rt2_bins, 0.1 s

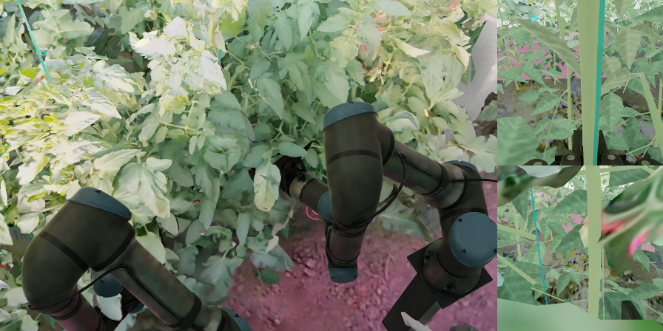R 518 -71 679, 92 25 -31, 26 -97 0, 55. L 607 372 692, 94 -19 -30, -21 -98 -4, 11. Camera -238 353 2193, 43 -23 -88, -47 -88 0

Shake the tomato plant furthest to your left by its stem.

0 128 128 128 128 128 128 96 125 128 128 128 128 128 255
